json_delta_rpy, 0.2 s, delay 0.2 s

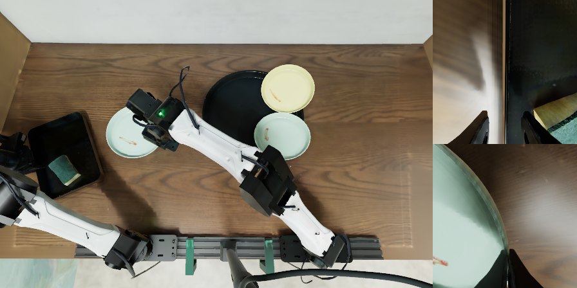R 310 206 97, 9 29 -95, -39 -87 -30, 3. L 239 617 34, 6 -17 -98, 43 -88 18, 25. Camera 63 36 787, 32 0 -95, 1 -100 0

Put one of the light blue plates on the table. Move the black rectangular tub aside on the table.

{"right": {"position": {"x": 0.2, "y": -0.3, "z": 0.2}, "grip": 0.00}, "left": {"position": {"x": 0.0, "y": 3.0, "z": 29.2}, "rotation": {"roll": 0.0, "pitch": -0.1, "yaw": -0.2}, "grip": 0.28}}
